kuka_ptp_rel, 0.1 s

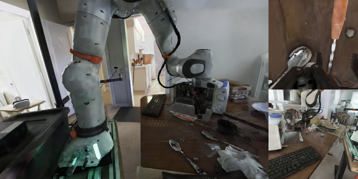R joints 7 20 -5 -128 2 149 25, 545 18 95, -1 -1 -100, 42 91 -1, 45. Camera 101 -444 431, 19 94 -27, 97 -22 -9

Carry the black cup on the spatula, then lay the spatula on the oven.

PTP_REL {A1 -0.32, A2 -0.06, A3 0.30, A4 -0.05, A5 -0.20, A6 0.01, A7 0.15}
GRIP(45.6)
